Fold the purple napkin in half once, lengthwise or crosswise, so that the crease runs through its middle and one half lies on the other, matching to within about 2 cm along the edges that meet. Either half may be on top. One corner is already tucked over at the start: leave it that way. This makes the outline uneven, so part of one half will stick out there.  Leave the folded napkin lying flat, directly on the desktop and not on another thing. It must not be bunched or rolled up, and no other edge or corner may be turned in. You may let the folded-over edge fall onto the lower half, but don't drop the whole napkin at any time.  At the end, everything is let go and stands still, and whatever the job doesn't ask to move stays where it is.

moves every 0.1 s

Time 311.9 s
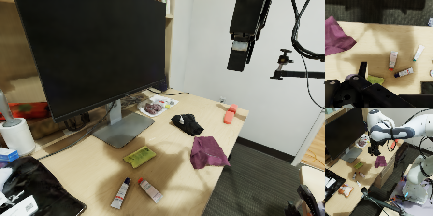C528 R533517311499600497448497415087e632433245

R504508510500504500460
R508515521500508500460
R512523532501513500460
R515529539501515500460
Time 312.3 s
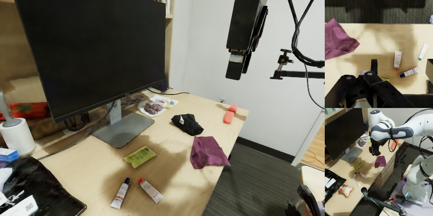C528 R535520315498600496442496418059e631432246

R516531542501516499464
R516532542502517499474
R515531541502517499484
R515531540502517498494
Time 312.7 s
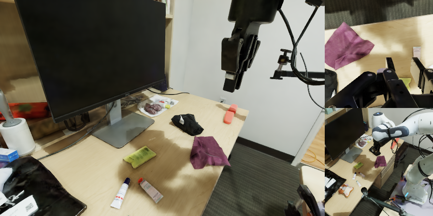C528 R540530327498600496430496428027e625430249

R515532540502517498500
R515532540502517498500
R515533540502517499500
R515534540502517499500
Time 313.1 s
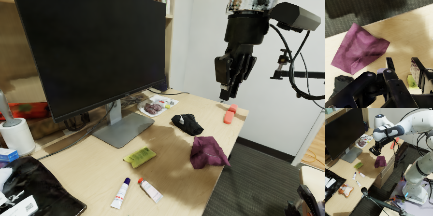C528 R544539337498600497420497441027e618429255

R515534539502517498500
R516535539502516498500
R515535538502516498500
R514536538502516498500
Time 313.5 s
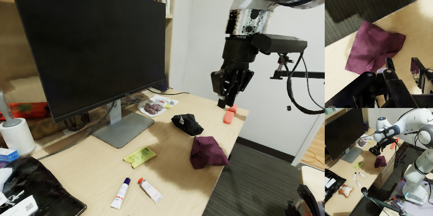C528 R548550347498600498411498454027e611428262

R514536539502517498500
R513536539501517498500
R512537539501517498500
R510535537501516499500
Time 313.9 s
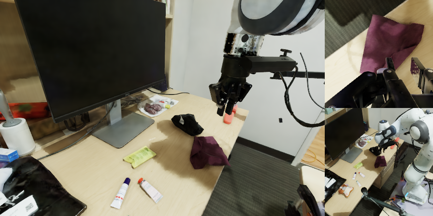C528 R552559354499600499406499466027e605429270

R505526530501512499500
R503523526501511500500
R502519523501510500500
R502517521501510500500
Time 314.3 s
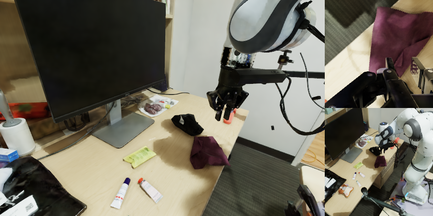C528 R555568360500600500403500476027e599431278

R502515519500509500500
R502512517500508500500
R501510516501507500500
R501508515501506501500
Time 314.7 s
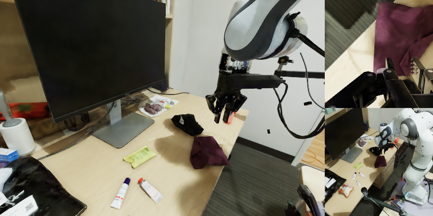C528 R556573364501600499402501482027e596432283

R501508514501506501500
R501508513501506501500
R502507513501506500500
R501505511500505500500
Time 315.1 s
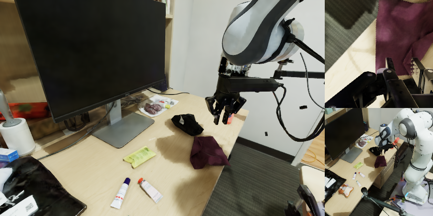C528 R556575365501600500401501485027e594433285

R500502510500504500500
R499500509501503501500
R499499508
R500499508
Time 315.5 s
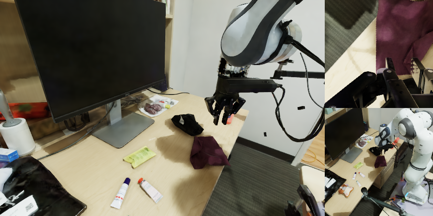C528 R556575366501600500401501486027e594433286

R500499507
R500500506
R500500504
R500501503
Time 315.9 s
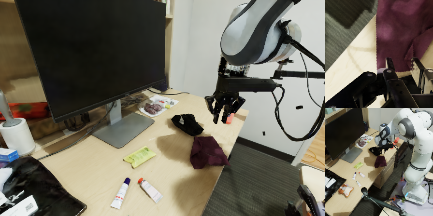C528 R556575367500600500401500488027e594434286

R499500501
hold
hold
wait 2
R504511501
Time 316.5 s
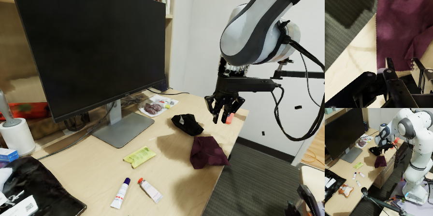C528 R556575368500600500401500489027e593434287

R509522503
R513535505
R516545505
R515545504
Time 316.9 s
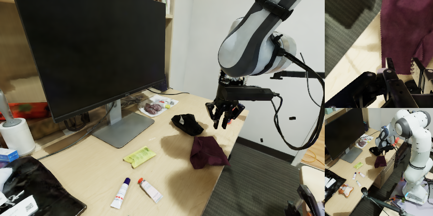C528 R559584369500600501400500491027e590437292

R512545503499497499500
R507540502499496500500
R503534503499496500500
R500528503500496501500
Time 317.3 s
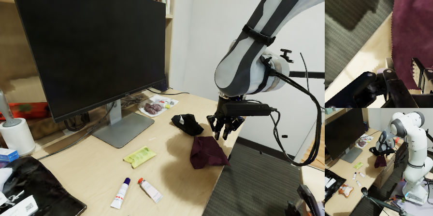C528 R562595369501600500400501491027e586442299

R500521503500496501500
R499517503500497501500
R499514502500497501500
R499512502500497501500
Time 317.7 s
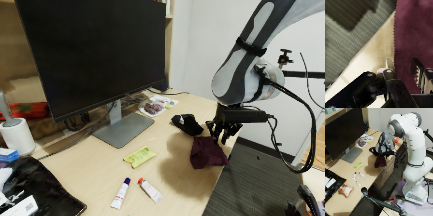C528 R562601370501600500400501491027e583445303

R499510501500496501500
R499510501500496501500
R499509501500496501500
R499507501500497501500
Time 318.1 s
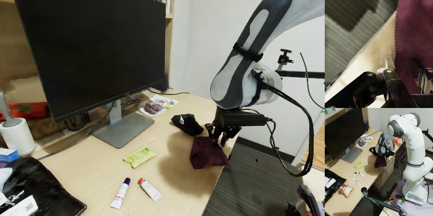C528 R562604370501600500400501491027e582447305

R499506501500497501500
R499505501500497501500
R499503501500497501472
R499502501500496501472
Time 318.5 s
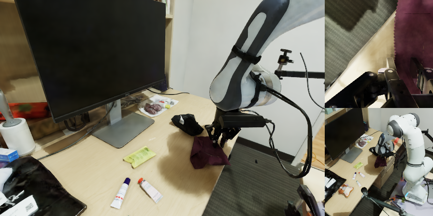C528 R562605370501600500400501491020e582448306

R500502500500496501475
R501502499499497501485
R500502499499497500491
R500502499499497500491
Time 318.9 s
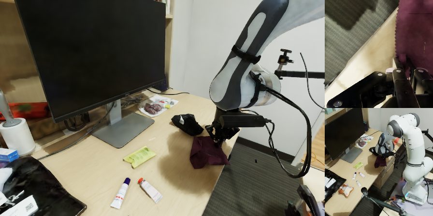C528 R562605370500600500401500490009e582448307

R500502499500498500491
R500502499
hold
hold
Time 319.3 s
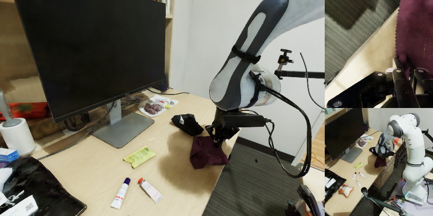C528 R562606370500600500401500488009e582448306

hold
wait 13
R499491498501500492491
R498480497502500483491
R494468495502501476491
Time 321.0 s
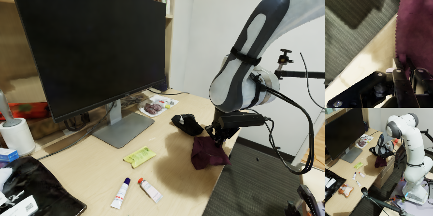C528 R563605370509600501401509486009e578448304

R488458494503502472491
R483453495504502471491
R483450497506503471491
R482456498507503471491
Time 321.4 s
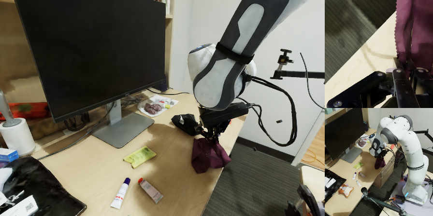C528 R556596366535594503408535485009e567448293

R481462500507503470491
R479474501507503475491
R476484504507503479491
R475493505507503485491
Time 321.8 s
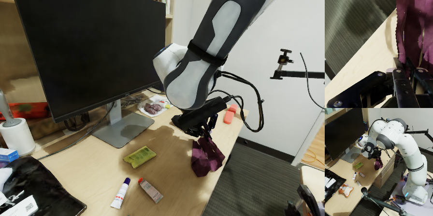C528 R548591363552585504416552486009e560451288

R473497505506503489491
R471498504505503493491
R469497503504503495491
R469497502504504497491
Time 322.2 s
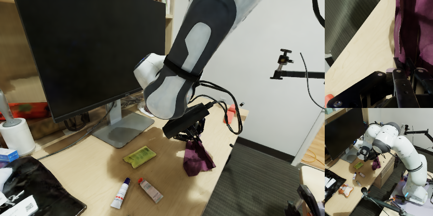C528 R539595362558581507420558486009e552458288

R471496502504504497491
R479494502504504497491
R483494502503504497491
R485493502503504497491
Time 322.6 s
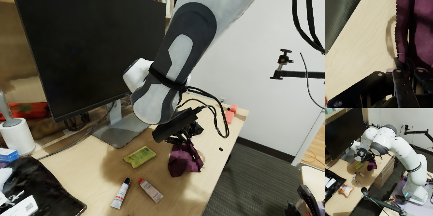C528 R532598362558581507420559486009e549463288

R486492502503504498491
R488492502504504498491
R491493502504504498491
R493495502504504498491
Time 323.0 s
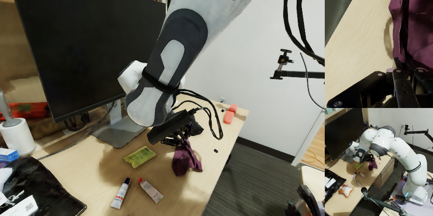C528 R529600362559581507420559486009e547465288

R493495502503504498491
R492494503503504498491
R492491503503503498491
R494488504504503498491
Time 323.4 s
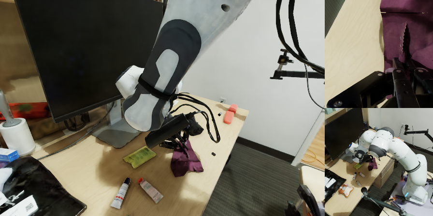C528 R528603361559580507421559486009e545467289

R496486503504504499491
R497486503503504499491
R497486503503504499491
R497486503503504499491
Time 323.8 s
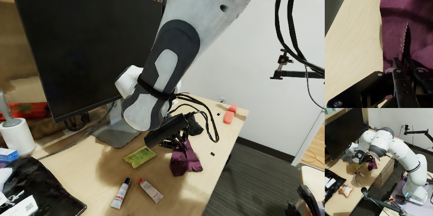C528 R528602362559580507421560487009e545468289

R498487502503503499491
R499489502502502499491
R501491501
R502493500
